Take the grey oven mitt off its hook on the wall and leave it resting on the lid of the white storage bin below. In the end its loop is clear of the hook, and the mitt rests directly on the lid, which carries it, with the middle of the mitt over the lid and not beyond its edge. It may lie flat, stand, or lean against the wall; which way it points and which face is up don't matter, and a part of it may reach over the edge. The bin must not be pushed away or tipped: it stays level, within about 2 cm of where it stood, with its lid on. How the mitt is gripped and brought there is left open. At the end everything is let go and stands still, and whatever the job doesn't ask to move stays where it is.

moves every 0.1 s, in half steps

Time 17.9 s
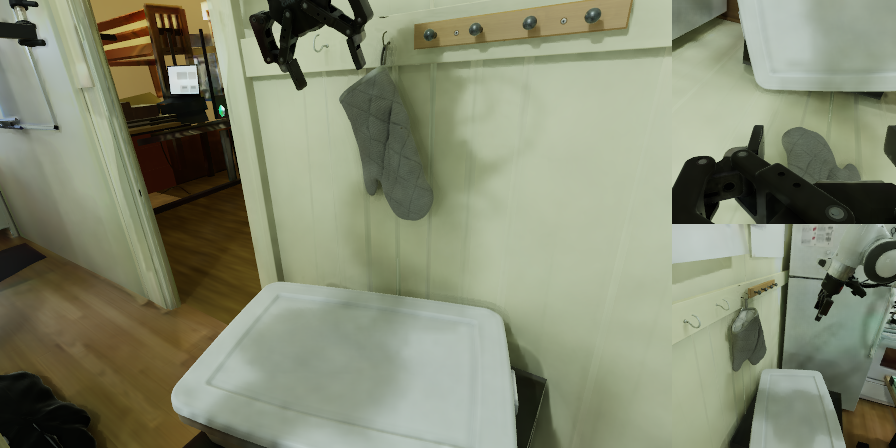C523 R496505380532594515413522544088e397412287

R507492521506500500487
R514482540511498500487
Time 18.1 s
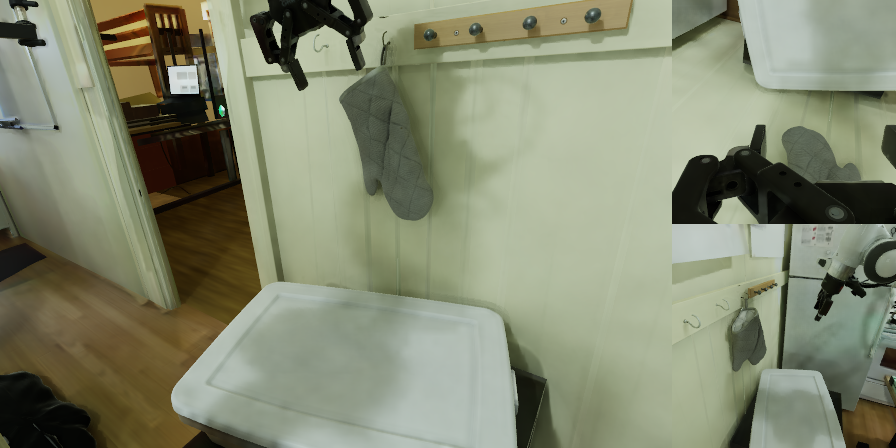C523 R497504381532593516413522544081e397412288

R532464582523496500477
R545448620533494499487
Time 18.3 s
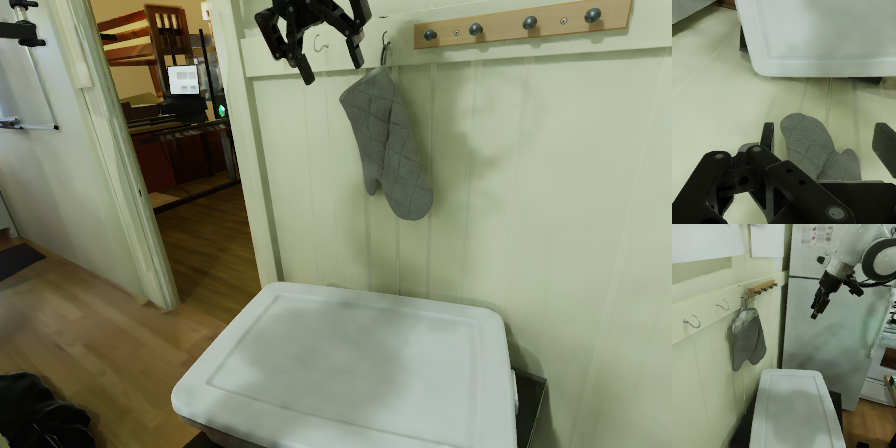C523 R498502386533592522413520545070e399412289

R559438647540494498475
R568436660542494500484
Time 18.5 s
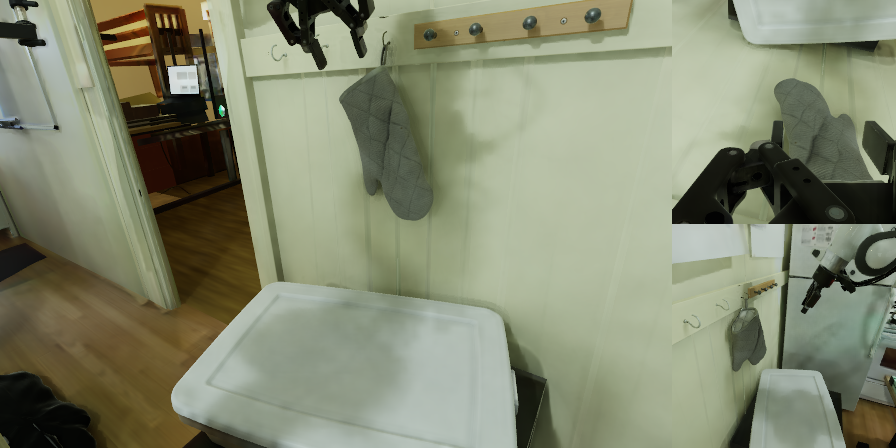C523 R501497396533589533413515546059e402412292

R574434665542492500477
R577434668542492500485
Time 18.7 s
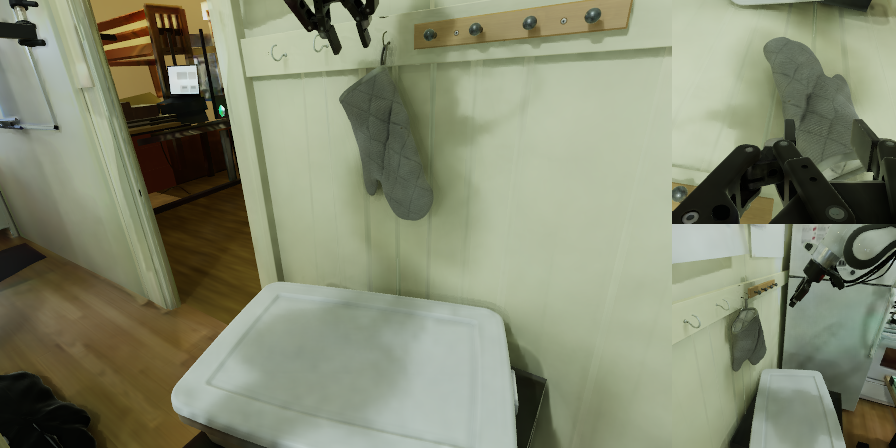C523 R506491408532584543412509546043e406412297

R576434664542492498493
R574436658539494497500
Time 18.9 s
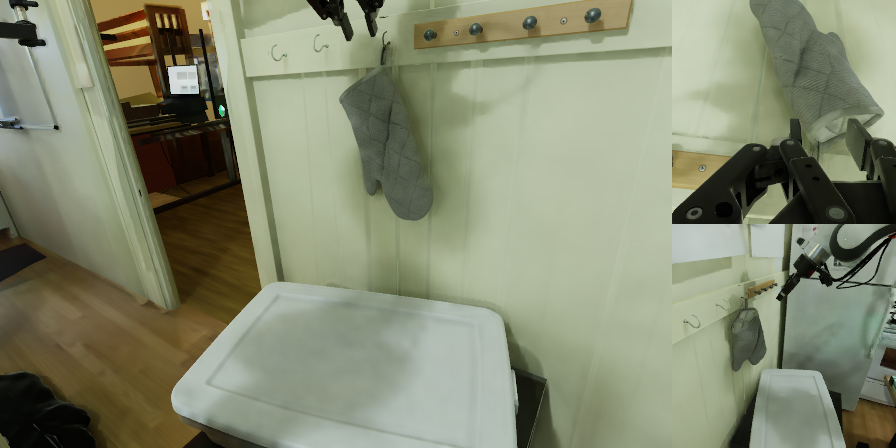C523 R510487419531579553411504546039e411413303

R562448631530494496500
R552460603524496496500
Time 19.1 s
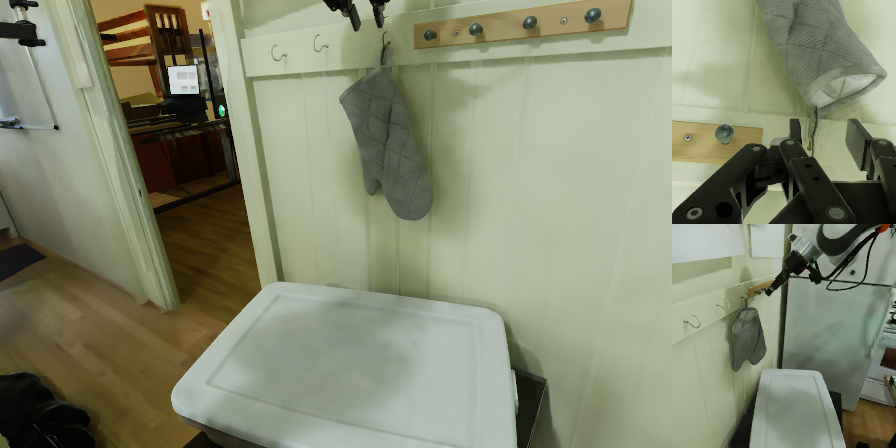C523 R514483428530574560411501545039e414415309

R538474565516498496500
R526482537509498497500
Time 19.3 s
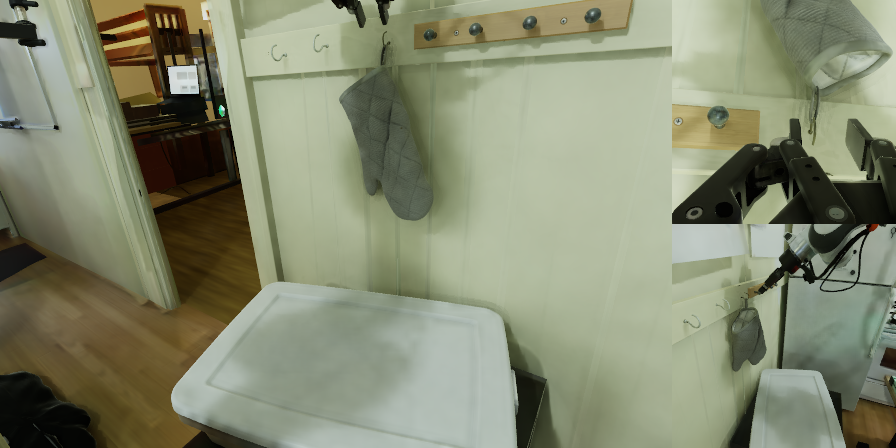C523 R516482433530572562410499544039e416416312

R516488522
R511488513
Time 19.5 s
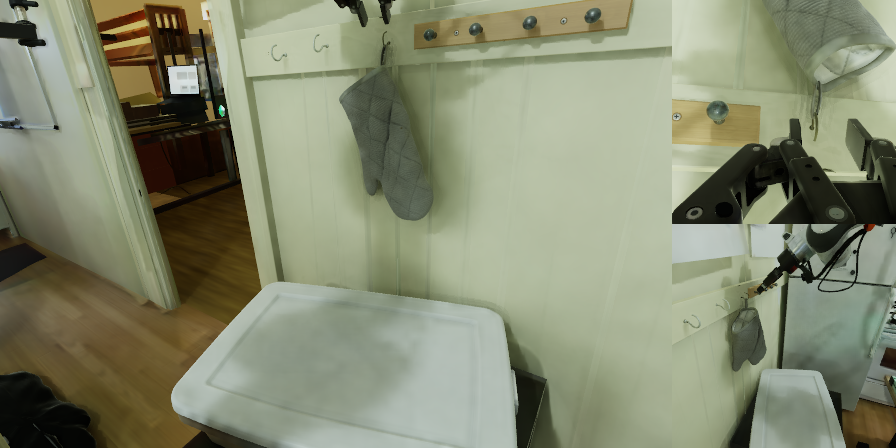C523 R517482434531572563410499544039e416416313

R508490510
R507492508
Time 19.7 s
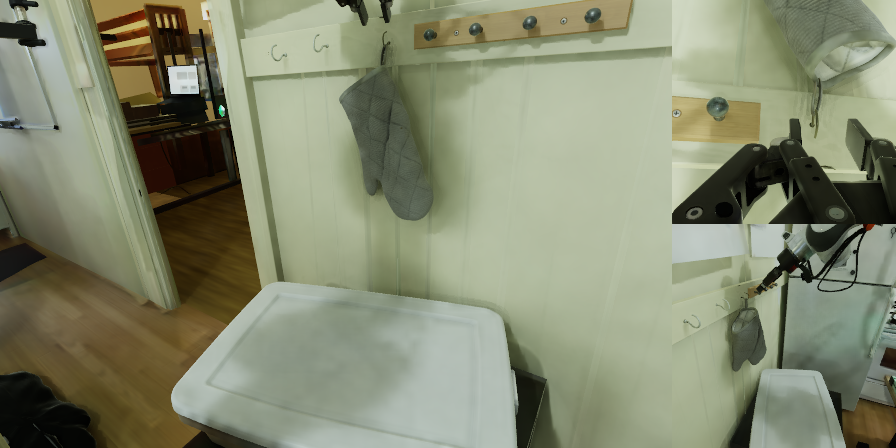C523 R517481434531571563410499544039e416416314

R506494506
R504498505
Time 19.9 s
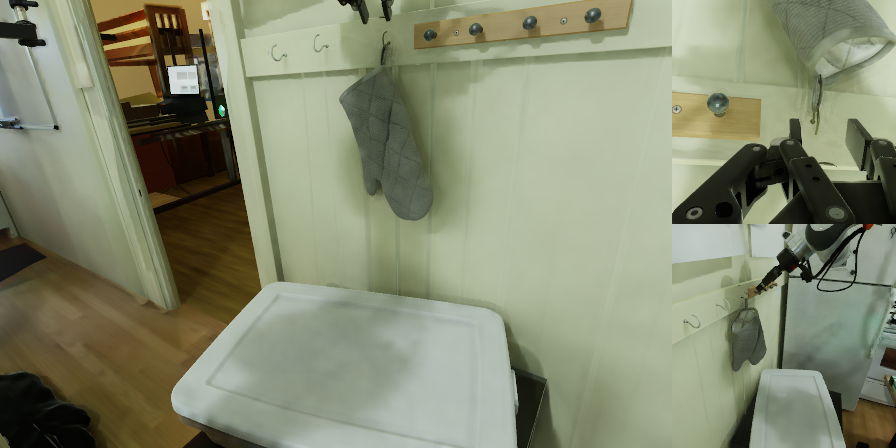C523 R517480435531571564410499544039e416416314

R501500504
hold
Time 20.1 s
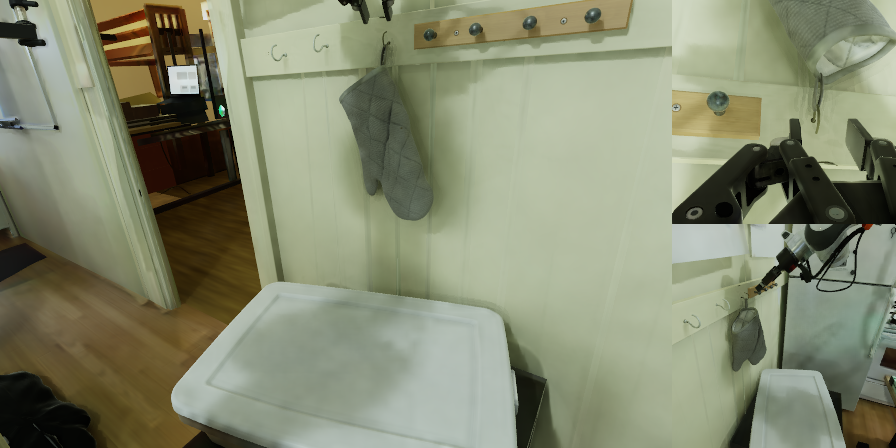C523 R518480435531570564410500544039e417416314

hold
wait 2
R502510506
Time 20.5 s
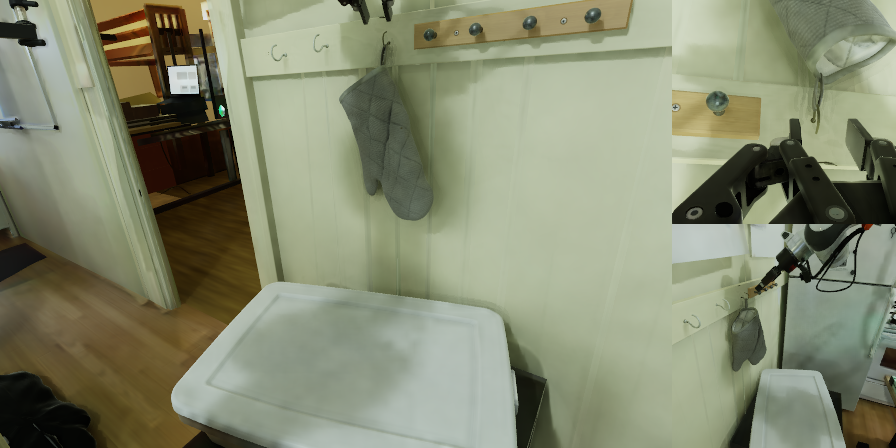C523 R518481435531570564410500544039e417416314

R505522513504500499500
R509542526505500496494
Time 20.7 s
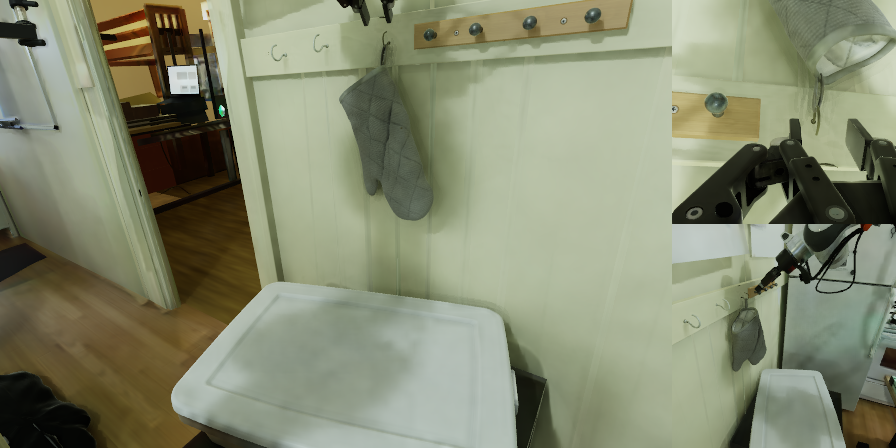C523 R518482436531570565410499544039e417417315

R514558538509500495494
R516566545509500495492
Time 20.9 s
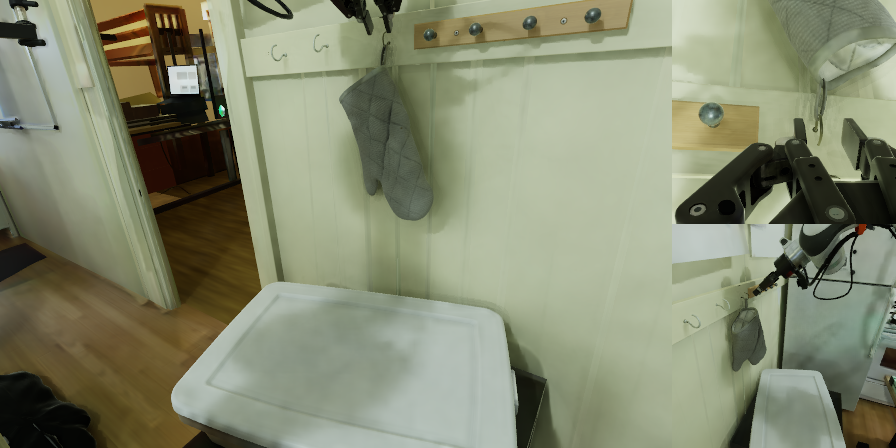C523 R519486438532568566410499544033e418418318

R518566549509500495500
R521554546507500495495
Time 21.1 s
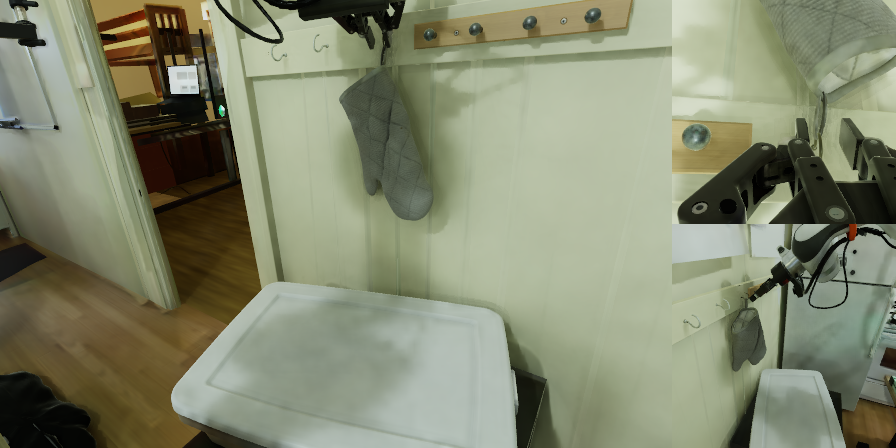C523 R519492442533566568410499544030e420420322

R521544541
R520526531504500499495
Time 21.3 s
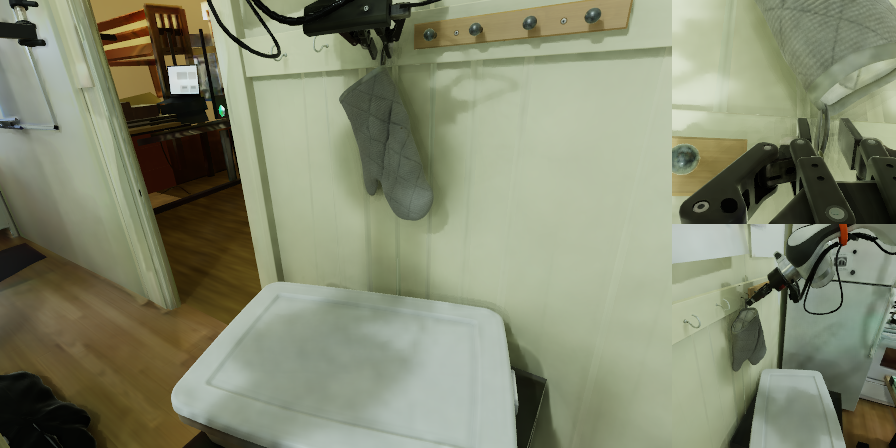C523 R521496444533565568410500544028e422422326

R517514524
R512504515502500499490
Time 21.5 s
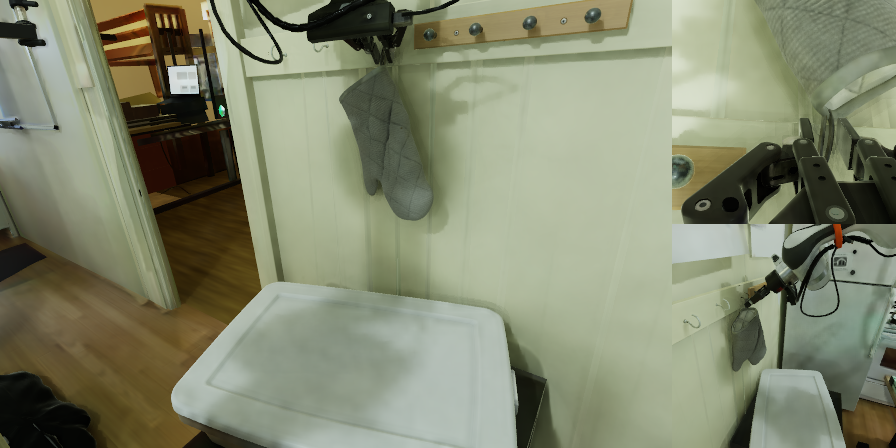C523 R522497446533565568410500544024e423423328

R507498508502500499493
R504496505502500499477
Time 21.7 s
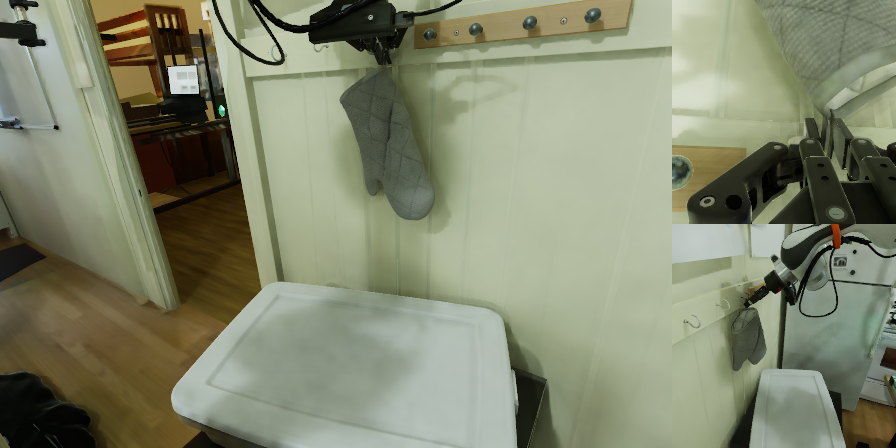C523 R522497447534565569410500544016e423423328

R503498503502500499483
R503498501500500500486
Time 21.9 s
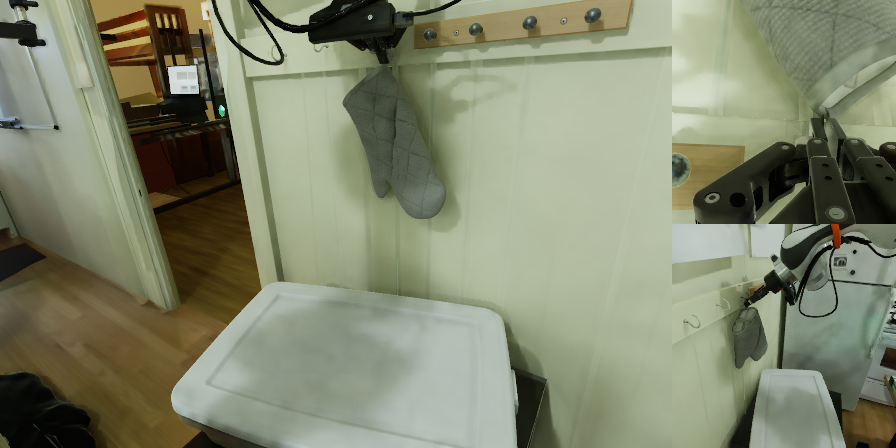C523 R522497447534564569410500544008e423423328

R504500501500500500492
R503498501500500500493
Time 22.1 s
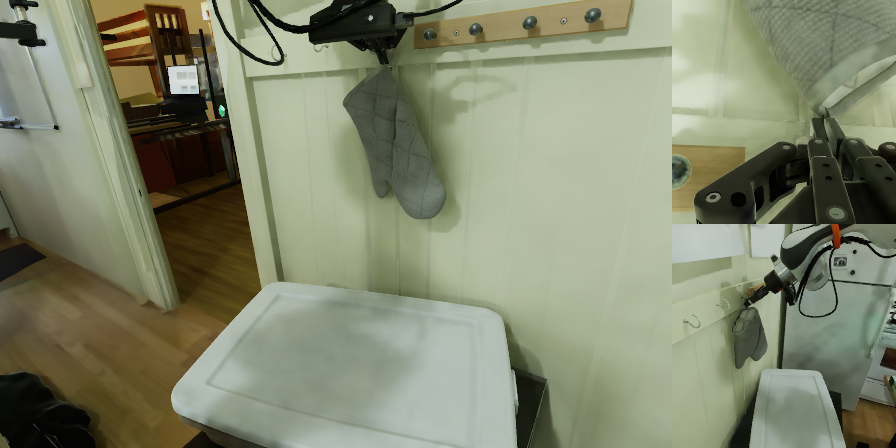C523 R522497447534564569410500544007e424423328

R503498501500500500493
R502498499500500500493
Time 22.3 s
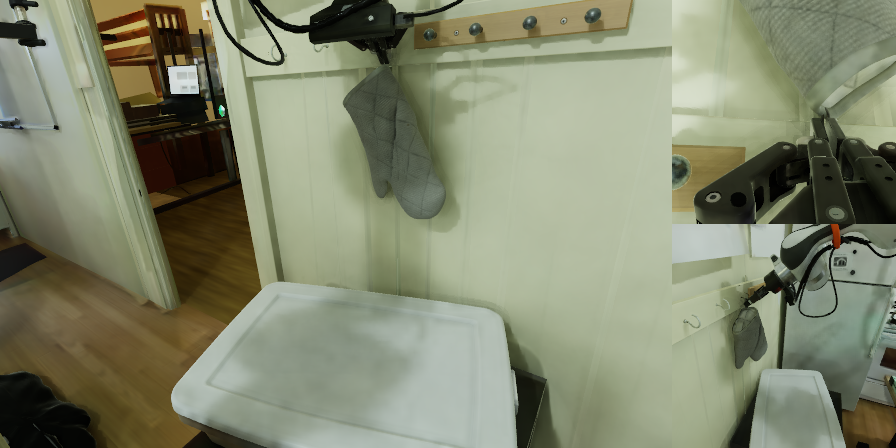C523 R522497447533564569410499544007e424423328

hold
R501494497491500503493
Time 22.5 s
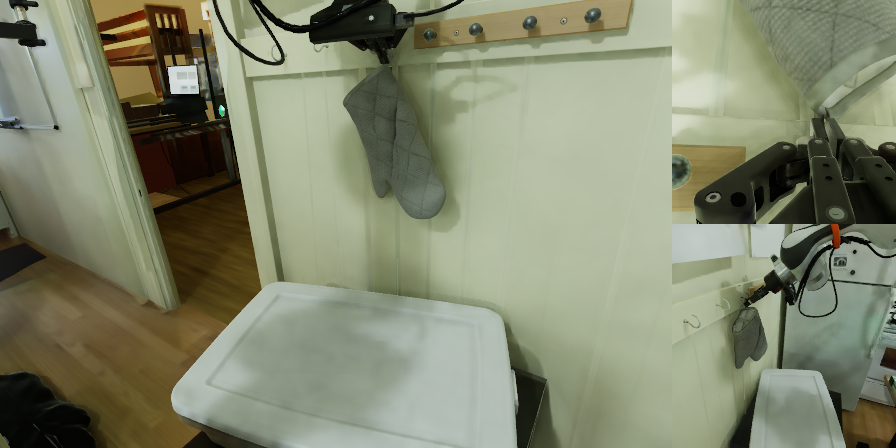C523 R522497447534564569410500544007e424423328

R501490496482500509493
R498486494469500515493
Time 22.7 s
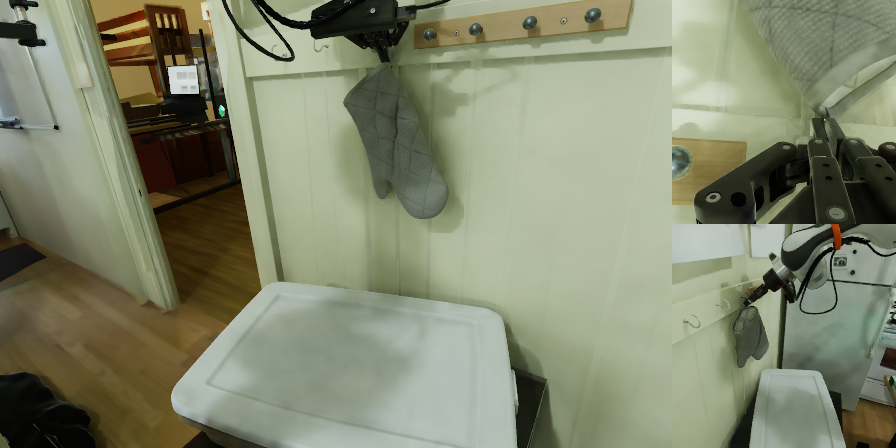C523 R523496447532568566410501543007e424423328

R495484493461502522493
R498482494456504524493
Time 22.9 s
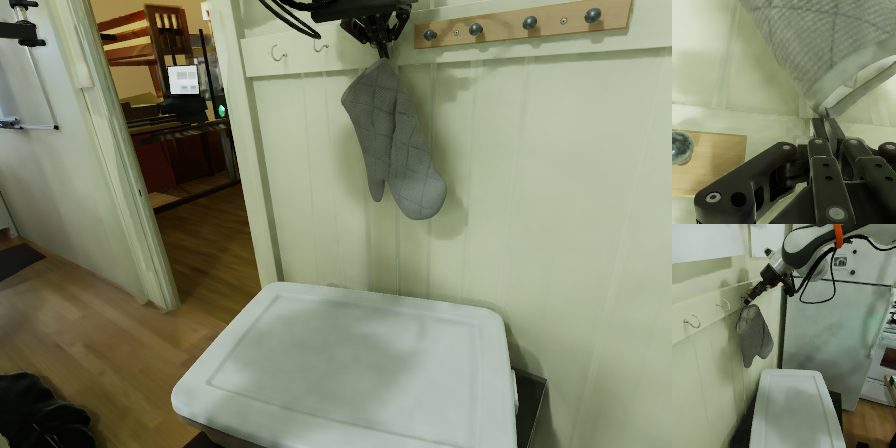C523 R522495446528576559409501542007e424424328

R500482500452506526493
R504486505457506522493
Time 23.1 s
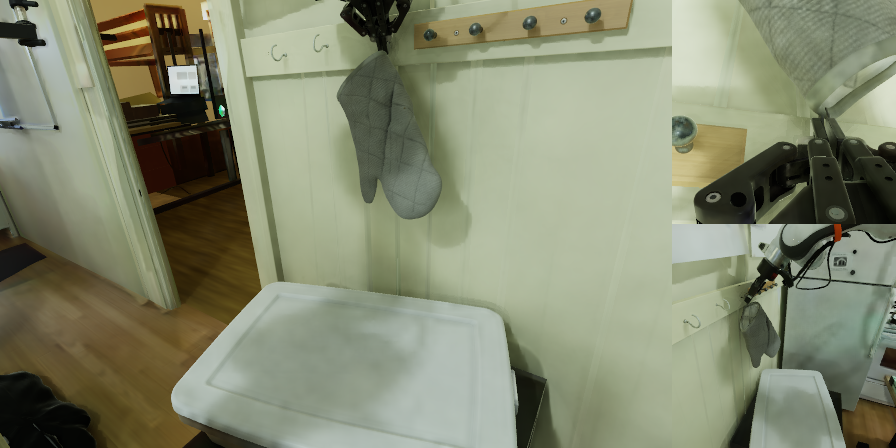C523 R521493446522584550409500542007e425425330

R508488512460506519493
R509490514471506513493
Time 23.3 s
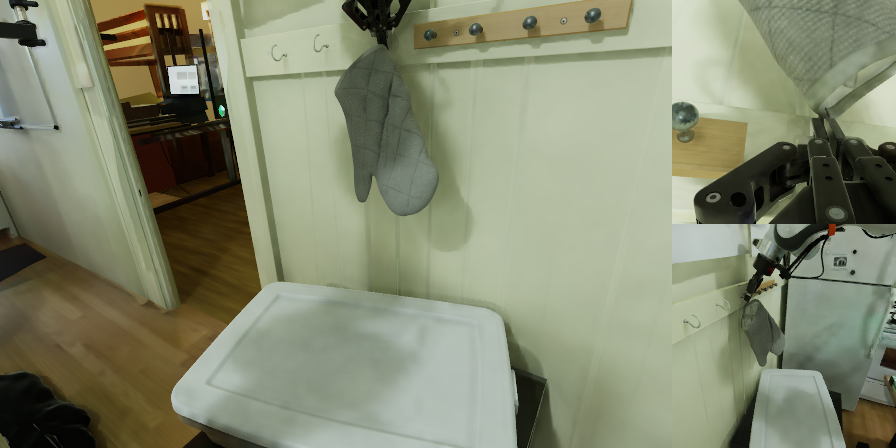C523 R522492446518589542409499542007e427427333

R508488512479506507493
R507488508486504503493
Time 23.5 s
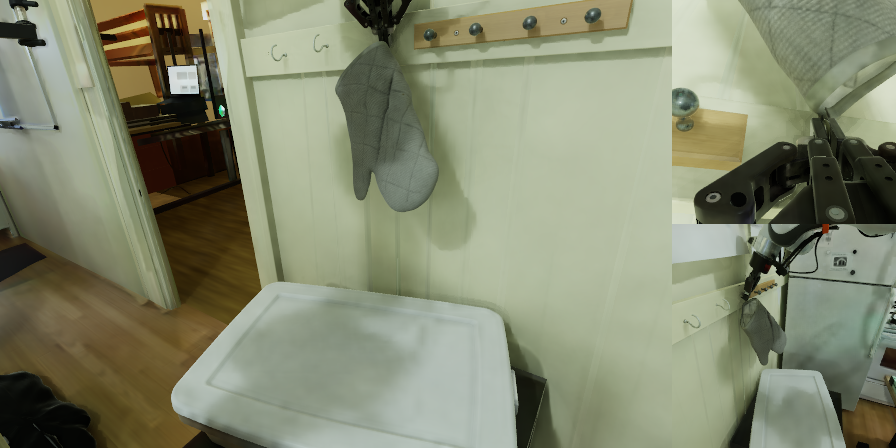C523 R522491448517590539409499542007e428430336

R503486501490504501493
R498484494492504503493
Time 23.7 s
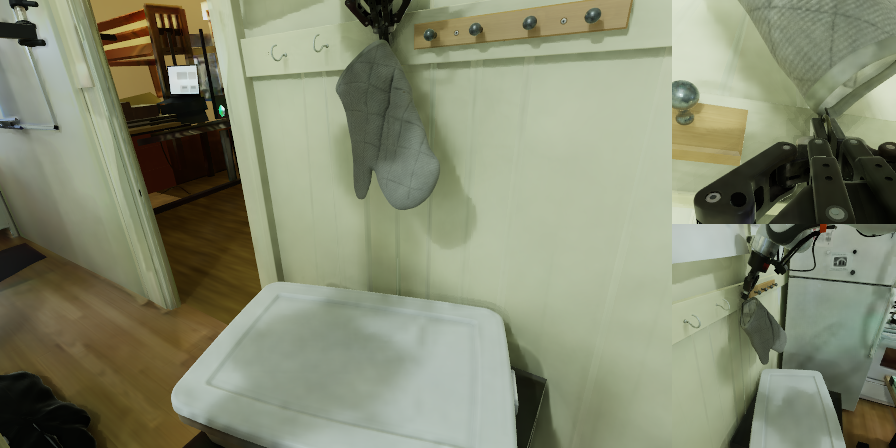C523 R523490448517591538409499542007e429431337

R497482491494506502493
R494482483496506501493
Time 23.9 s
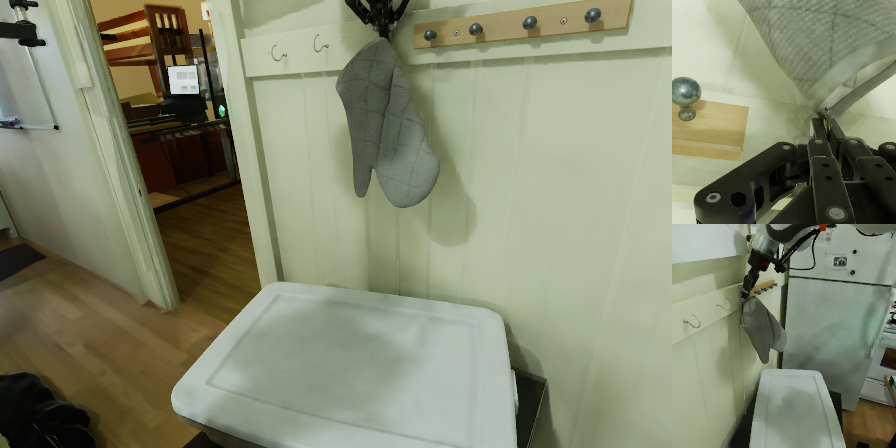C523 R523490448517591537409499542007e429431337

R489484476496506501493
R482484462496504501493
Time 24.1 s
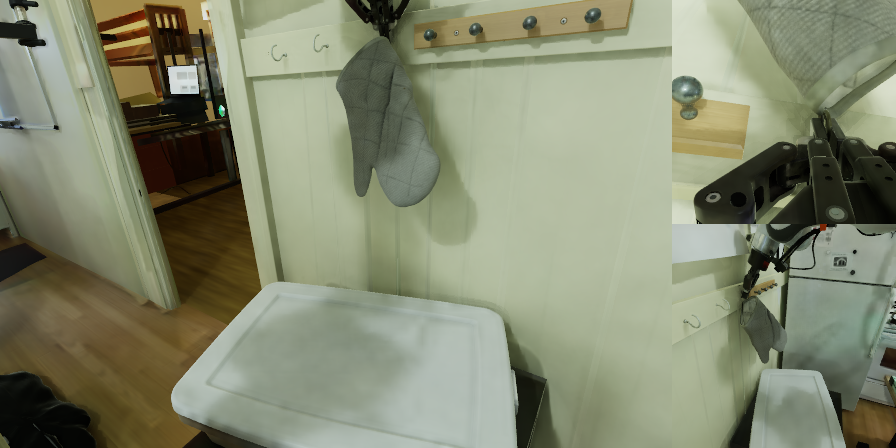C523 R523489448517591537409499542007e429430337

R475480449496504501493
R468482435492504503493
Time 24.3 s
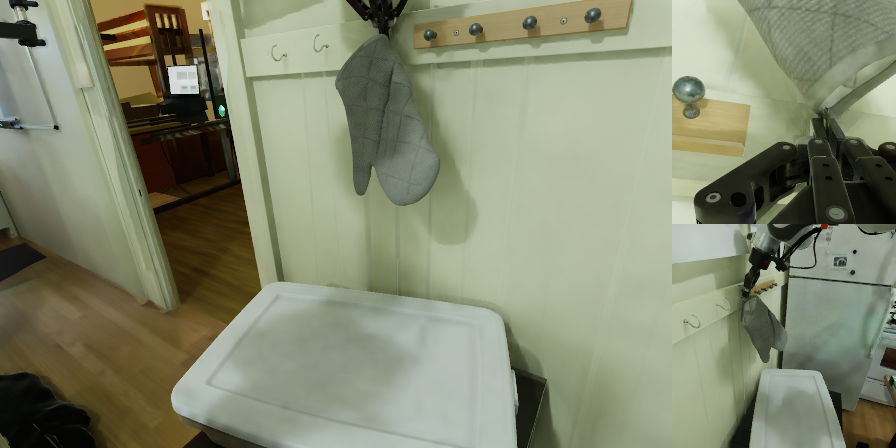C523 R522488447517591537409499542007e428429336

R462484422491504503493
R461490421491504503493
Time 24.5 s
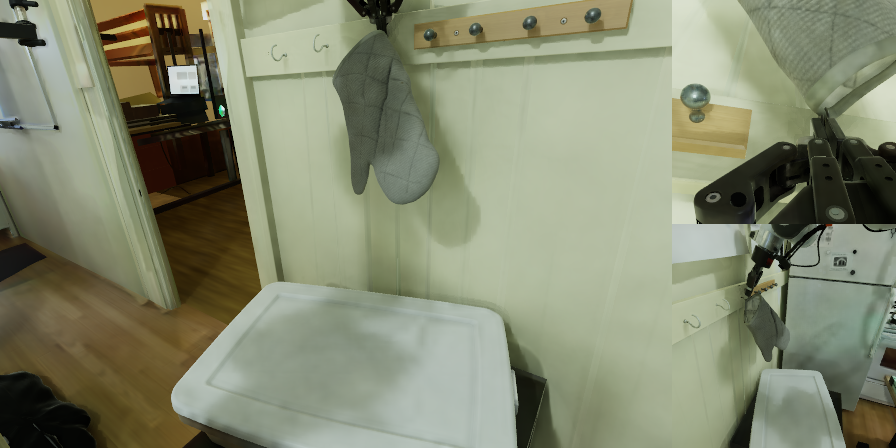C523 R521487444517592537409500542007e427427334

R462498418489506504493
R465502427489506506493
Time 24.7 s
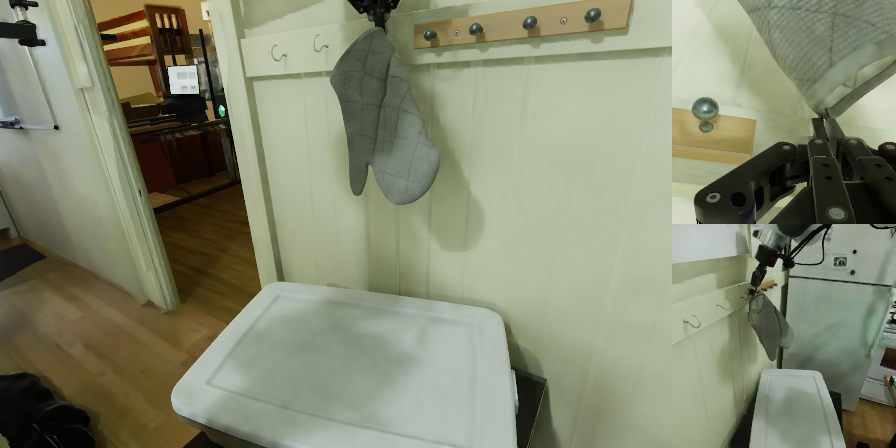C523 R520486440517592535409501542007e426426331

R465506438491506505493
R467506455494504506493
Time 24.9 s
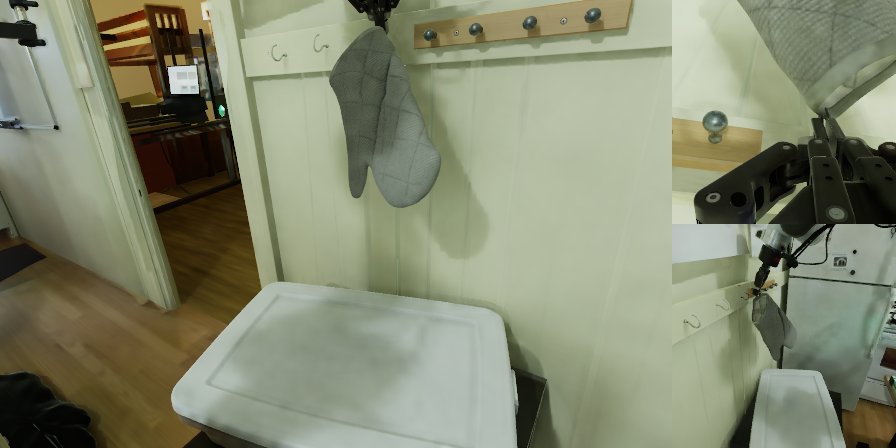C523 R520486437517593534410501543007e425424329

R469504467493504505493
R471502472495504504493
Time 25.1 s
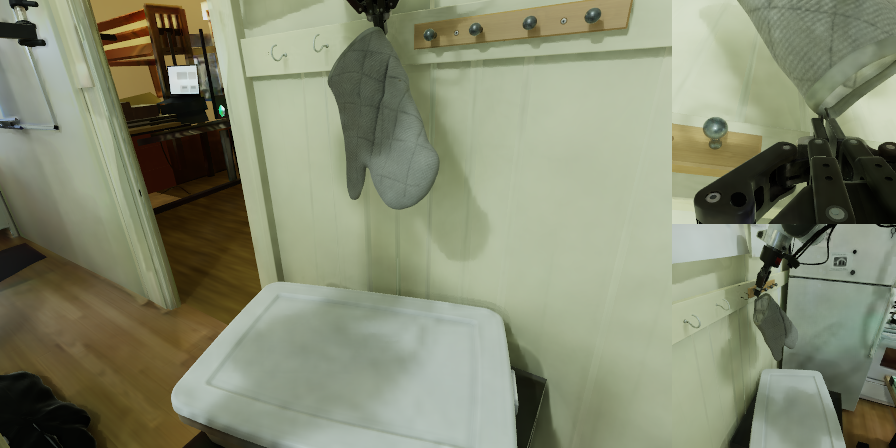C523 R519487436516593534410501543007e424424329

R474502475495504504493
R475500477495504504493
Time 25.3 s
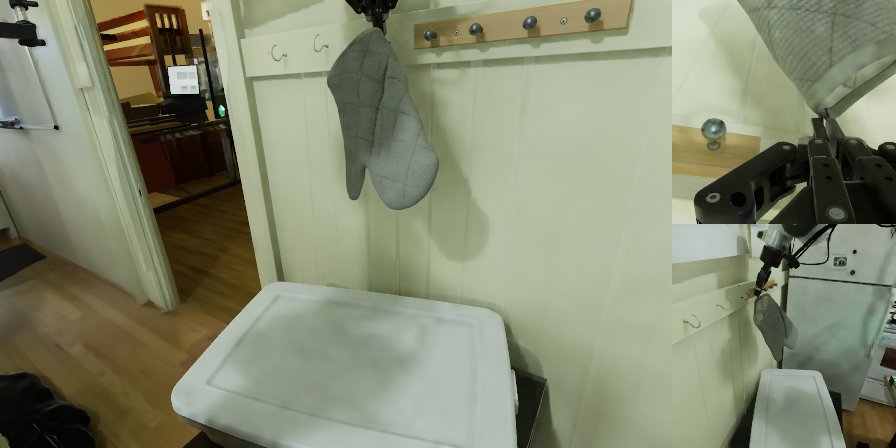C523 R519487436516593533410501543007e424424329

R477500476495504504493
R477498478
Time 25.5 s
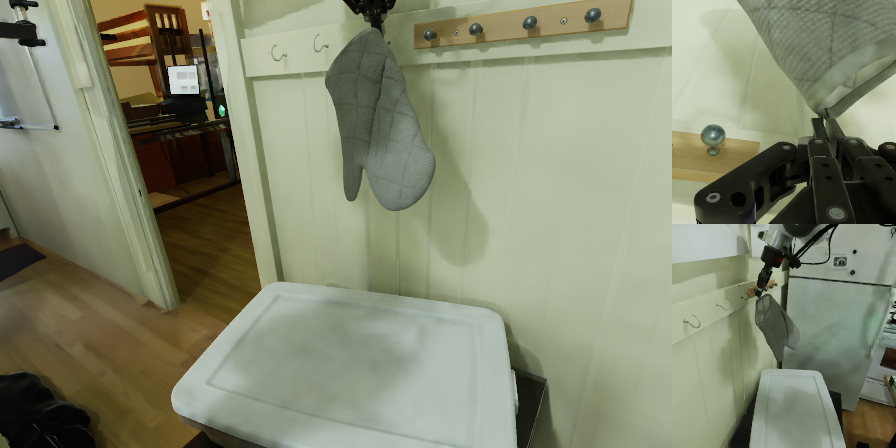C523 R517487435516593532410500543007e424423328

R484498485
R492500490
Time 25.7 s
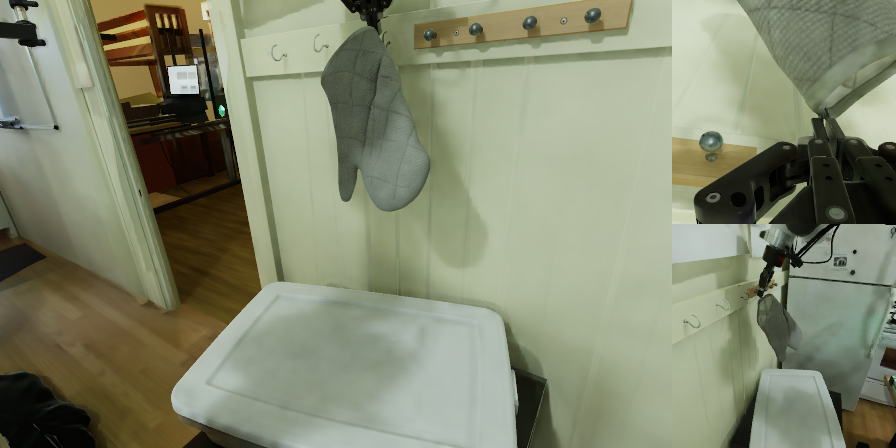C523 R516486434515594532410500544007e423422327

R499502496
hold
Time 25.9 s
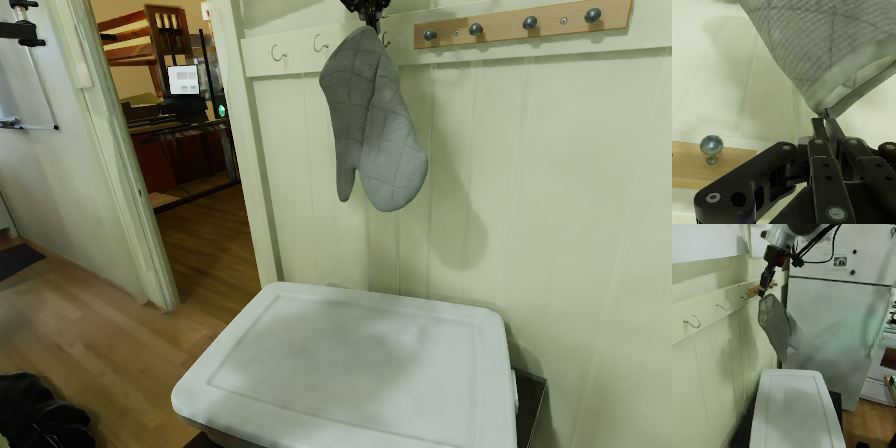C523 R515487433515594531410500544007e422422326

R503502503
R504500505
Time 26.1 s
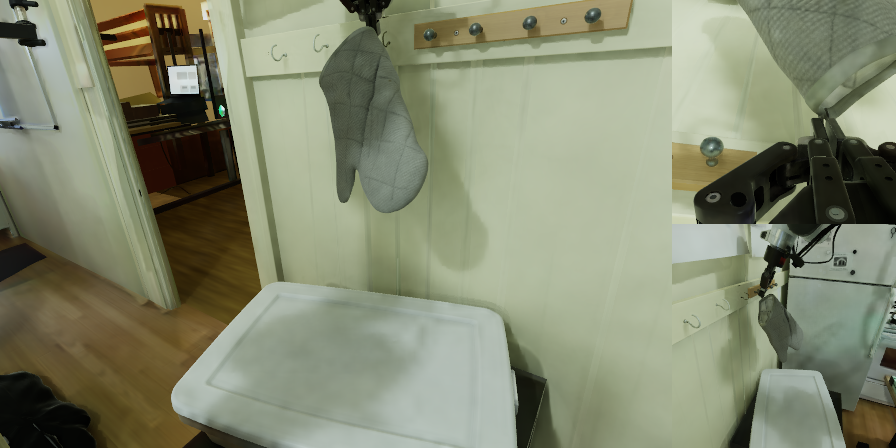C523 R515487433515594531410500544007e422422326

R504500505
R504500505
R504500505
R504500505
R504500505
R504500505
R504500505
R504500505
R504500505
R503500503
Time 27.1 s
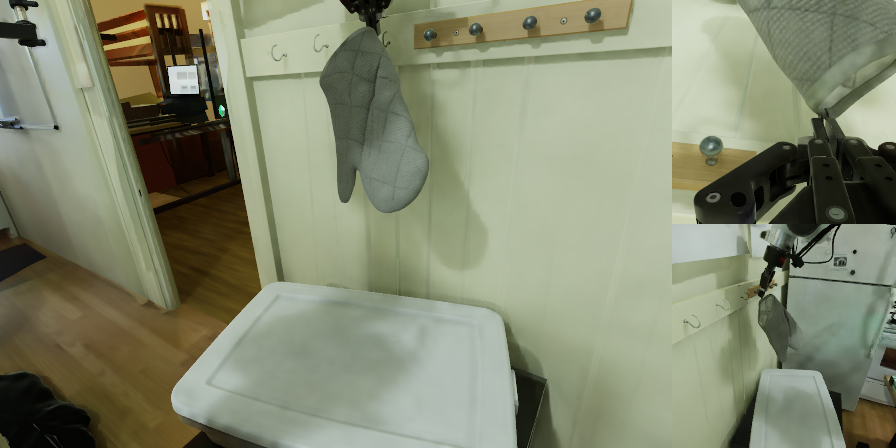C523 R516487433515594531410500544007e422422326

hold
hold
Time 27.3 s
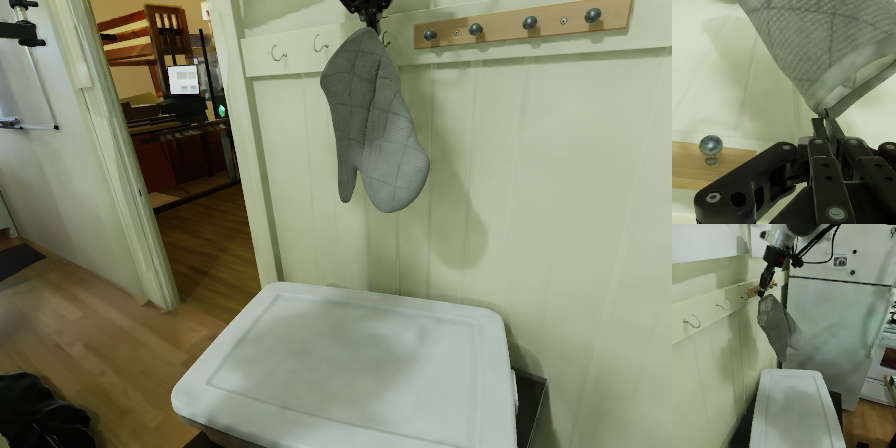C523 R516487433515594531410500544007e423422327

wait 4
R492506490498496501493
R484514480494492502493
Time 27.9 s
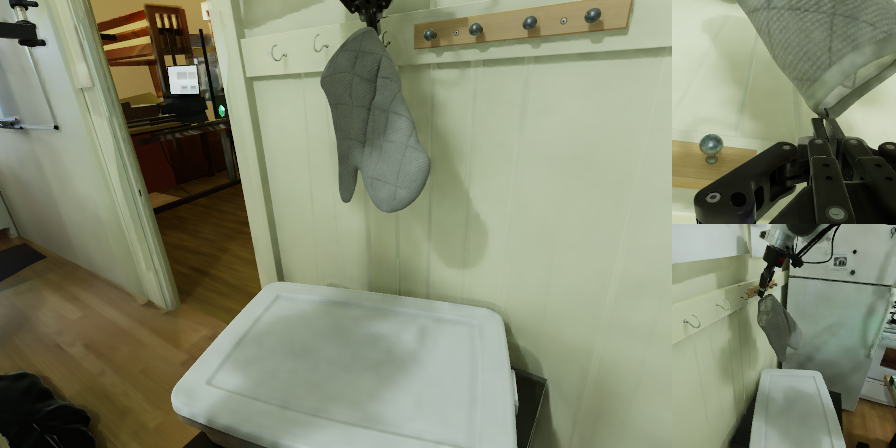C523 R516487433515594531410500544007e423422327

R462540460488484502493
R440564441482476502493
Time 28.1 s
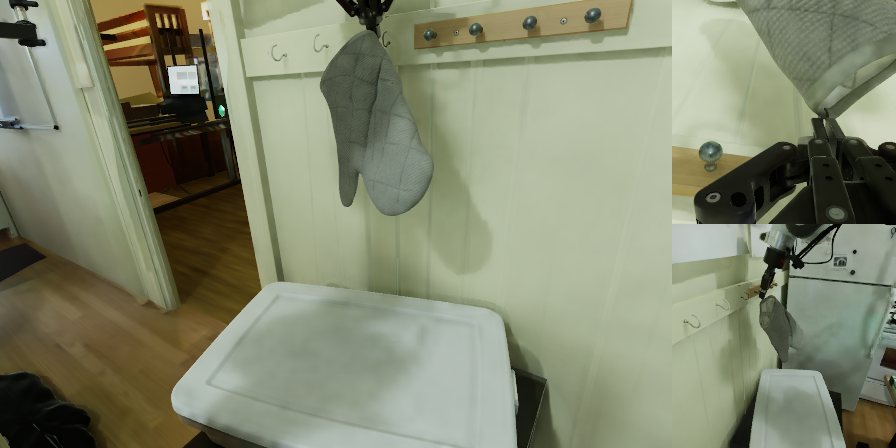C523 R515490431515595528409502541007e422422326

R416598430474466505493
R396620425470458506493
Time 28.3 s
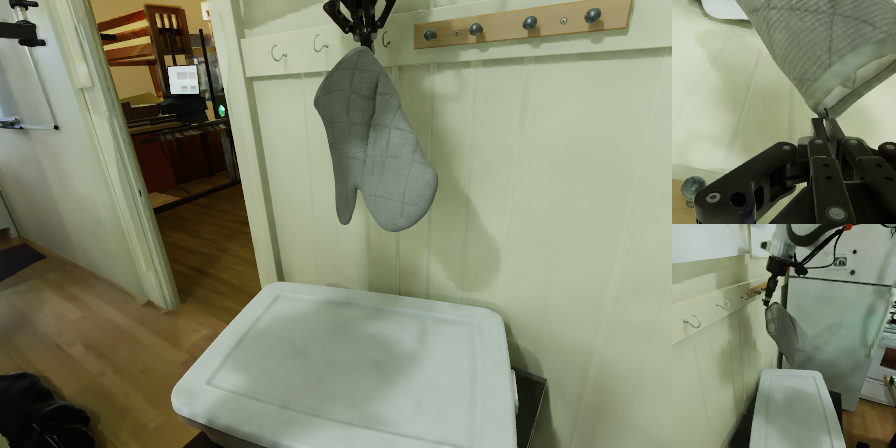C523 R511497427512597522406504534007e422422326

R387638428467454508493
R385650433467452508493
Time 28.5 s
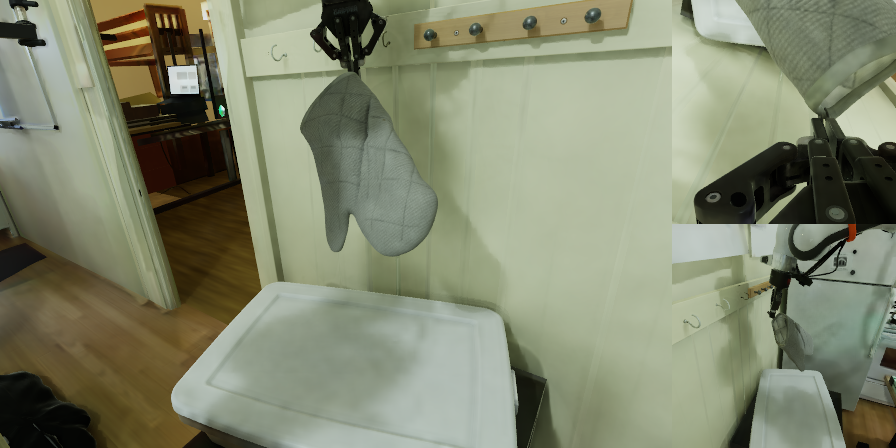C523 R504508423508599514403505523007e421421325

R390656442467450508493
R399660449467450508493
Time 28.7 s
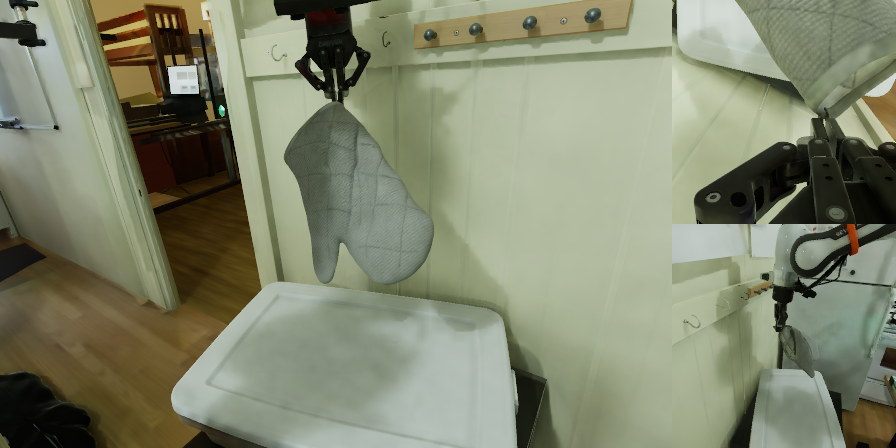C523 R496520419505600505401504511007e420421327

R412666462466450506493
R422672471468450505493
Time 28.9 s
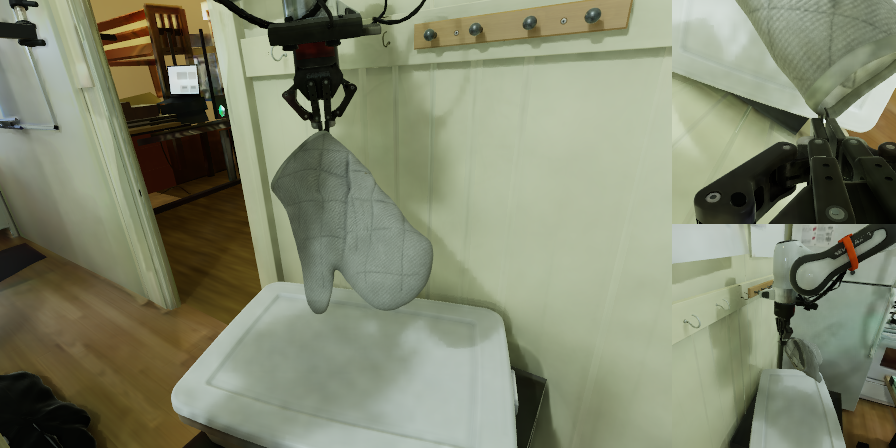C523 R489532416503600496400503499007e420423330

R429678479468452505493
R433680484468452505493
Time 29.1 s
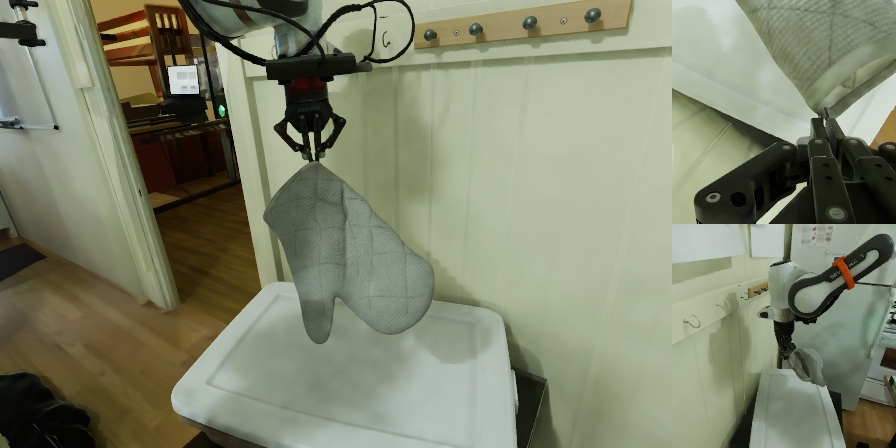C523 R484546414502599487401501487007e421427336

R440680487466452506493
R443680491466450506493
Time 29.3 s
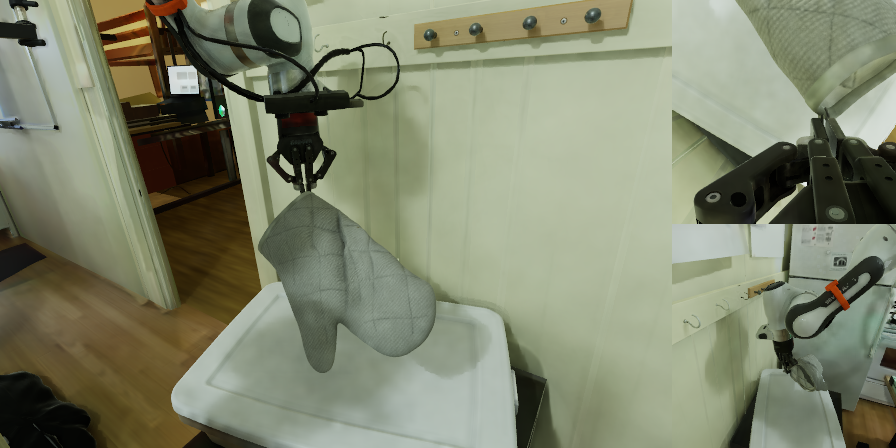C523 R478560412503597477403497475007e422432342

R453678498466450506493
R459678504466452506493
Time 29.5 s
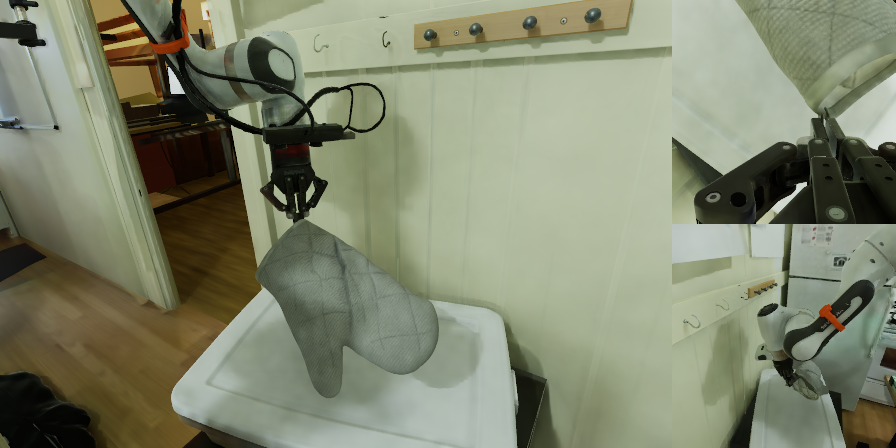C523 R474573411505595469407493464007e422439350

R467676510468454505493
R472672512468456505493
